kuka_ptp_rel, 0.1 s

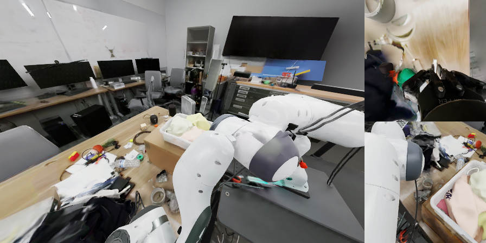R joints 47 79 9 -65 -18 144 -7, 422 572 54, 1 1 -100, -94 34 -1, 13. Camera 272 515 789, 39 -72 -58, -87 -49 2

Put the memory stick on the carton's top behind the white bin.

PTP_REL {A1 -0.56, A2 -1.47, A3 -0.19, A4 -1.38, A5 0.41, A6 -0.07, A7 0.39}
GRIP(0.0)
